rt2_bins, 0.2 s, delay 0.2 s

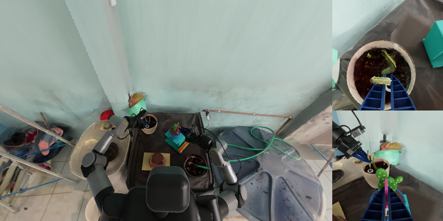R 485 -120 264, 65 74 -18, 76 -65 2, 4. L 599 148 182, 52 -53 -67, -74 -67 -5, 7. Camera -51 -15 1063, 67 0 -75, 2 -100 1

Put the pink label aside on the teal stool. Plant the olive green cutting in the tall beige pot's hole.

0 128 128 128 128 128 128 255 128 128 122 128 128 128 255
